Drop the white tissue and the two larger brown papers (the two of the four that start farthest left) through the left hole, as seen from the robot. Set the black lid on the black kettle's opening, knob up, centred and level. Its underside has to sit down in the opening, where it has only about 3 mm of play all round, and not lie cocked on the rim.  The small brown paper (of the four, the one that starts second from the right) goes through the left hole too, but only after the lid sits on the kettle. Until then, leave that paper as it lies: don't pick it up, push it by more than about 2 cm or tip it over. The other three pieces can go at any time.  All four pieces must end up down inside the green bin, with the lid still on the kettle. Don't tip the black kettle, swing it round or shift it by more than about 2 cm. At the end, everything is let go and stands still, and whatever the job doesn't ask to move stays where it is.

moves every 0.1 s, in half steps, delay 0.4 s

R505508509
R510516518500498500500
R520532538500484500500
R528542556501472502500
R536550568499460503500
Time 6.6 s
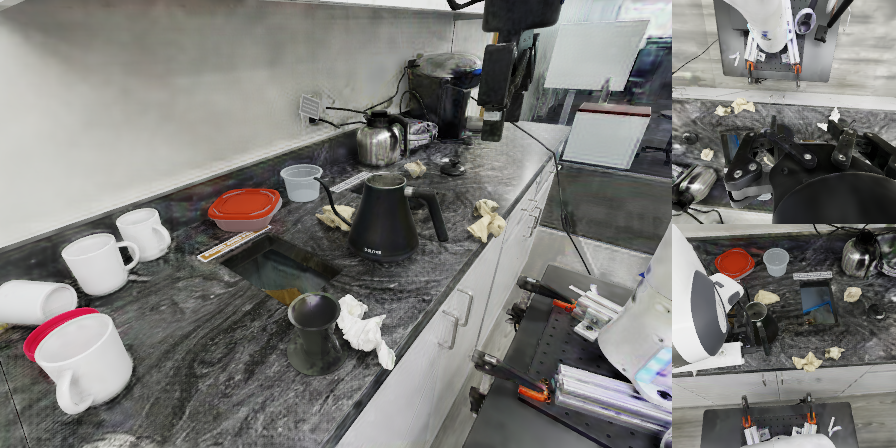C530 R553533354506600501439505421088e658467303

R539554570499452504500
R538552568499448504500
R536552562499446504500
R535550558500444506500
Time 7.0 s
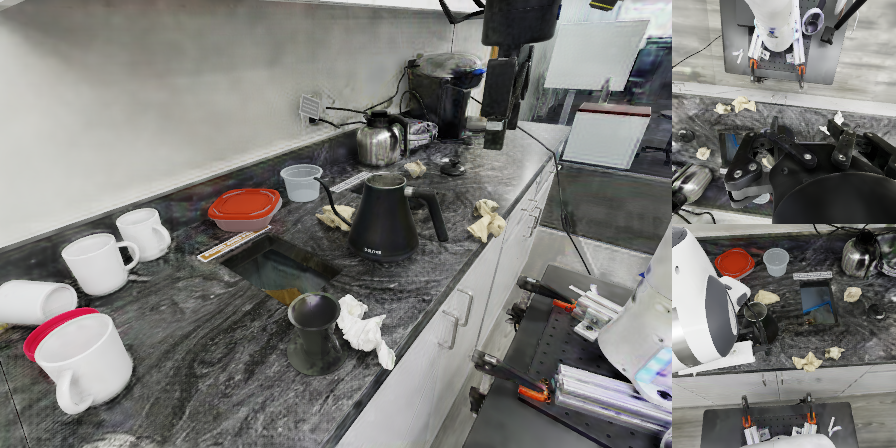C530 R556538358507600501445504417088e659467304

R532550555500442506500
R532550555502442506500
R532550555502442506500
R530550556502444506500
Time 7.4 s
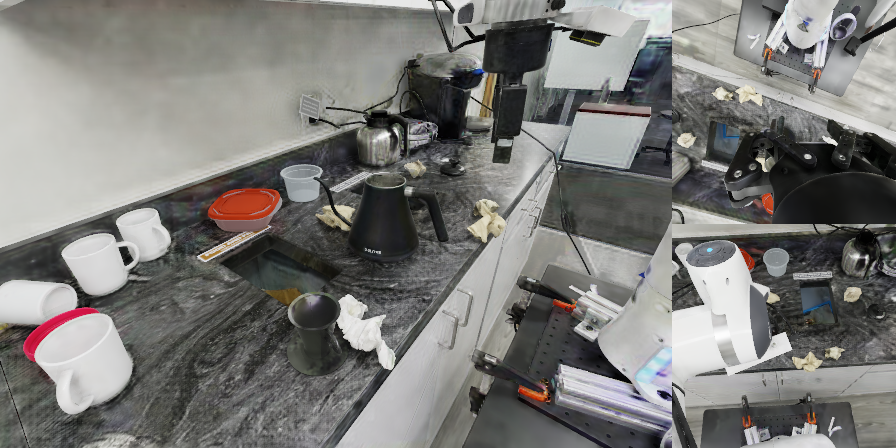C530 R562546369506600500467502406088e660467307

R530550556499444504500
R530550556499444504500
R528550556499442504500
R527552559499442503500
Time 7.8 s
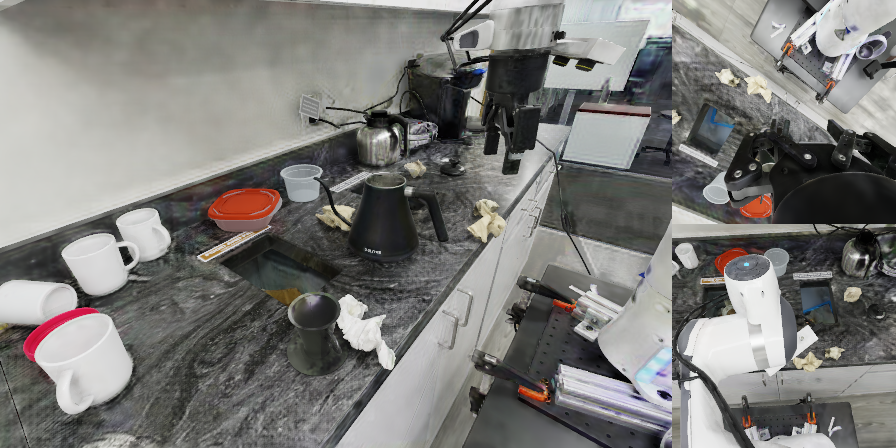C530 R567554378504600501494501400088e662467310

R525554559499444503500
R525556559500444500500
R524558562500444500500
R526558561500444500500
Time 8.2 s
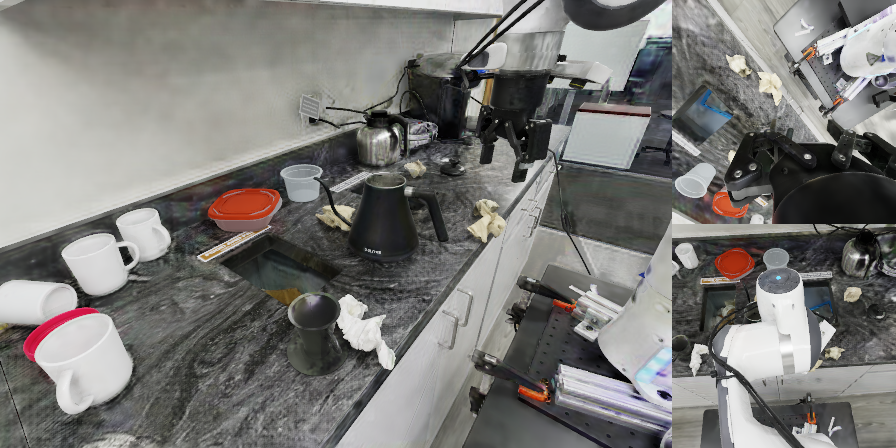C530 R573561386502600501522500402088e664467313

R523556560498446501500
R516542545500460500500
R513536540499470498500
R509528537501478497500
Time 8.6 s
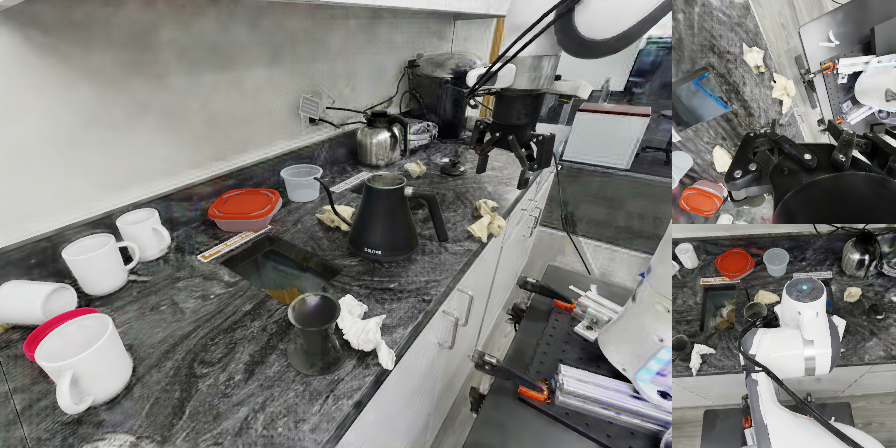C530 R578569395500600500548500412088e663465317

R508526537502482499500e483488541
R508522537504484499500e485488538
R506518534502486499500
R503510529501490497500
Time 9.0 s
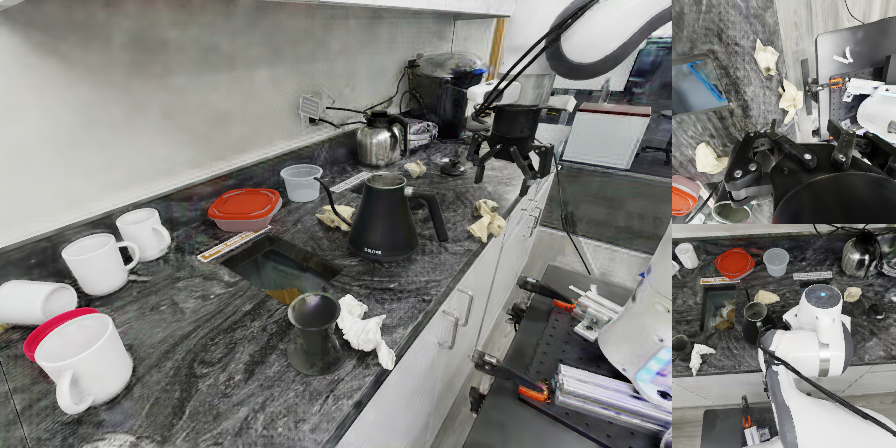C530 R582576400499600499564500423088e660463323

R500510525503492497500
R499512523503494497500
R498516521503494497500
R500520521503494497500
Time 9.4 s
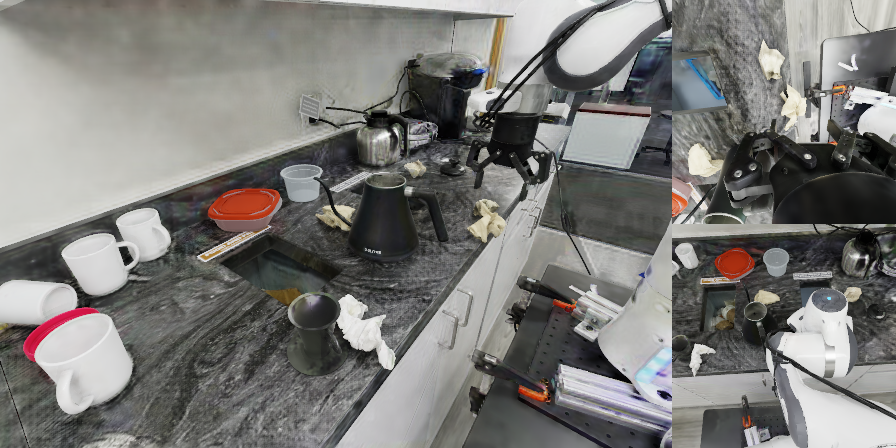C530 R584579403499600499568500427088e659461326

R500516519
R498512515
R498506513
R498502513
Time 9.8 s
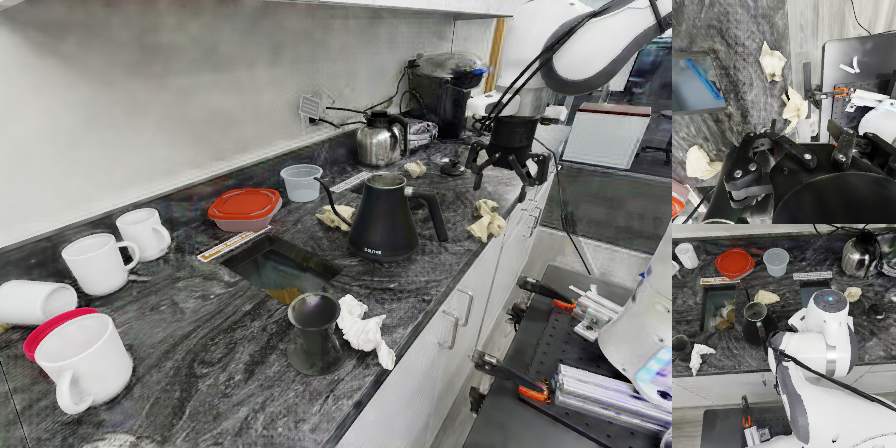C530 R584581404499600499569500428088e657461327

R496502514
R496500514
R497500511e502500514
R499500509
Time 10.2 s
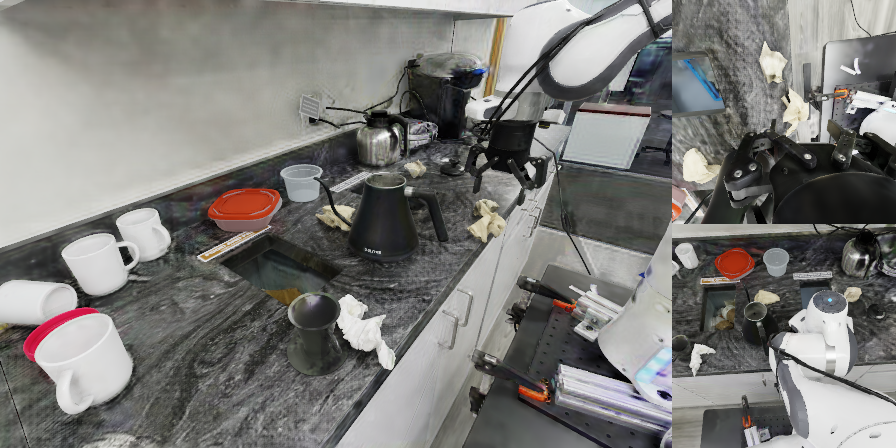C530 R584583405500600499569499428088e655460329

R500500506
hold
hold
hold
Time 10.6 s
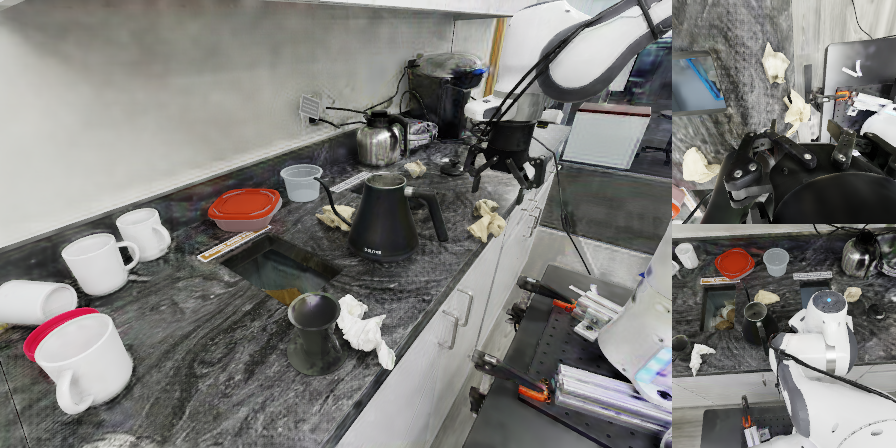C530 R584583406500600500571500429088e655460330

hold
hold
R499512498
R499524498
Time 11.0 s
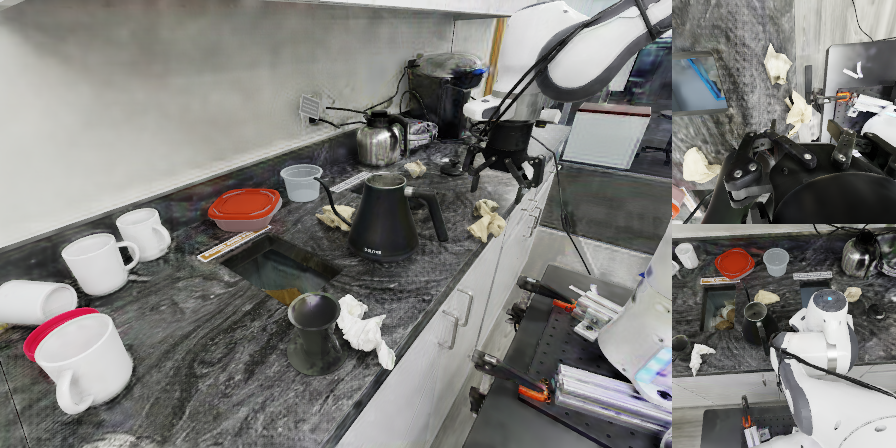C530 R584583407500600500571500430088e655459331

R497546497
R496562495
R498558492
R497556490
R497550490
R497544490
R496540489499502503500
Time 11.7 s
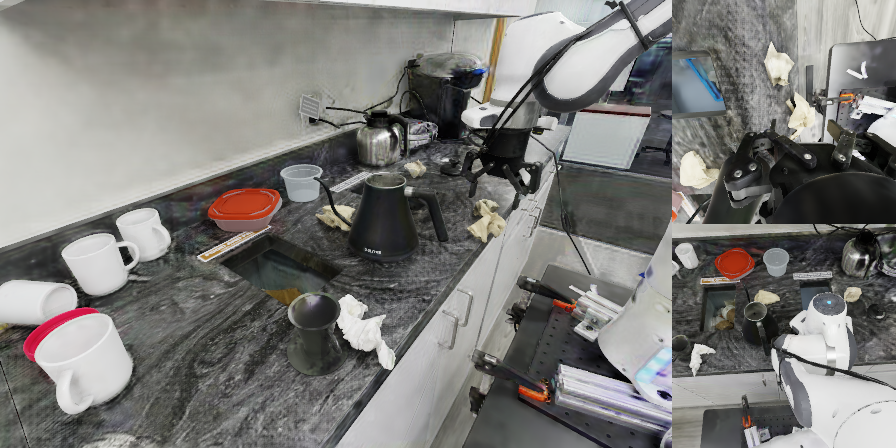C530 R583588408500600500571500430088e652458334

R498532488
R496526489
R496524487
R495524485
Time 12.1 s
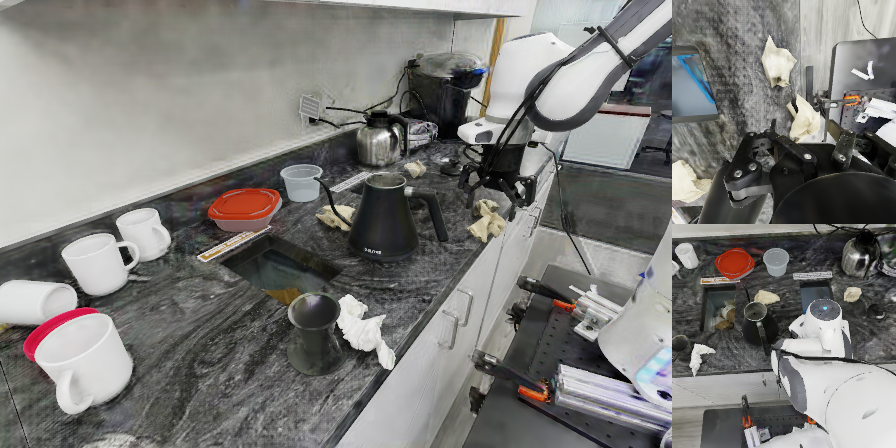C530 R583594408501600501571500430088e645456339

R495526485
R495522485
R495518485e497502511
R495512485497504503500e504502507
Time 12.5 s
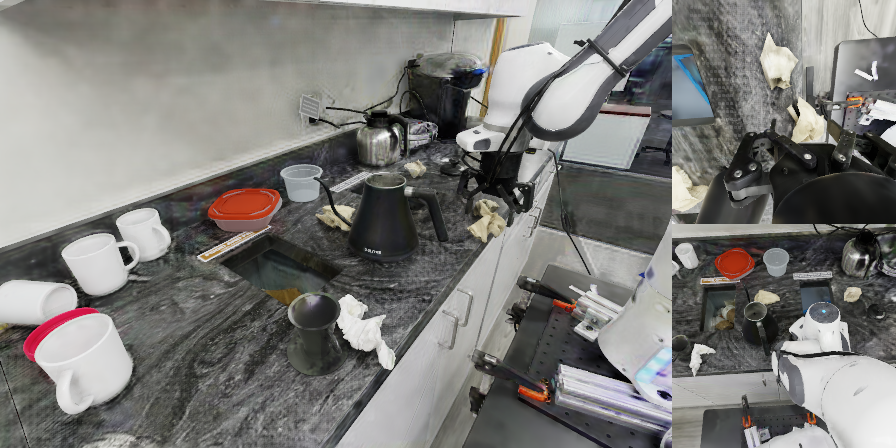C530 R583598408501600501571500430088e641455341

R495508485497504505500
R496504487
R496502489
R496502489
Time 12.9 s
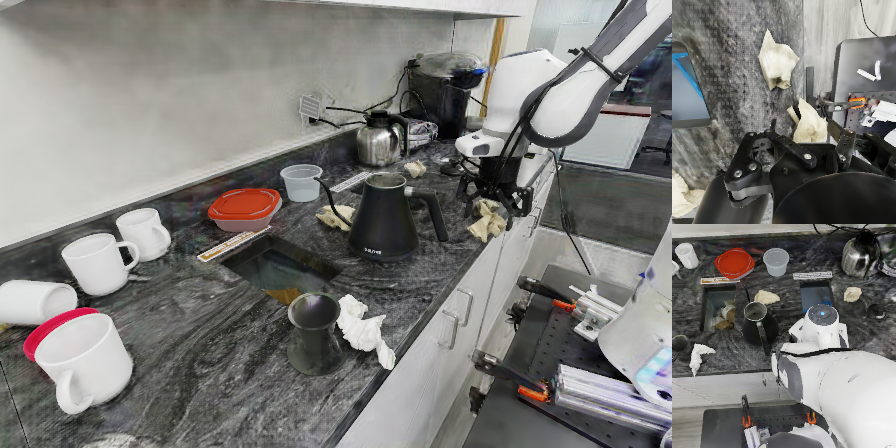C530 R583600408502600501571499430088e638454343

R496502489
R497500490
R498498492
R497496497
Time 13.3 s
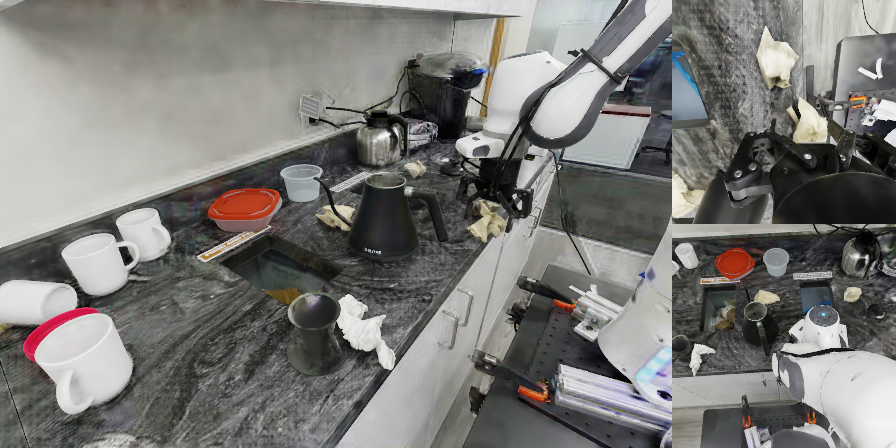C530 R583601408501600500571500429088e638455344

R497496499
R497496499
R497496499
R497496499
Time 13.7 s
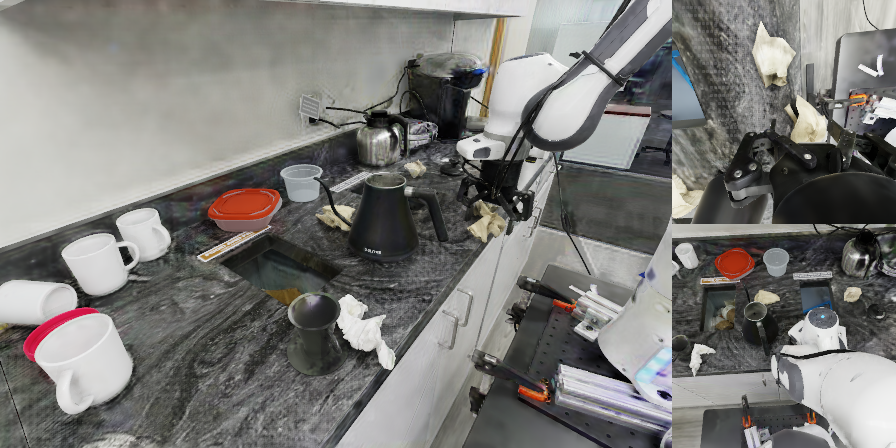C530 R583601406500600500570500428088e638455344

R497496499
R497496499
R497496499
hold
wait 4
